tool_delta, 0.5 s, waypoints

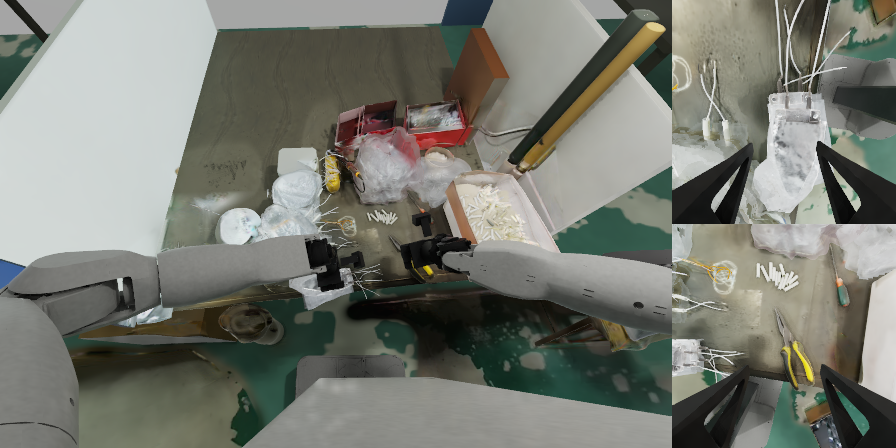R 233 750 293, -11 90 41, 97 0 26, 85. L -16 817 242, 16 99 5, 17 2 -99, 75. Base. Head 0 63. Camera 880, -1 89 45, 100 1 0

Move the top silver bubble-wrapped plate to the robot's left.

R500500500500500500499 L496510516497500500490 B500500500
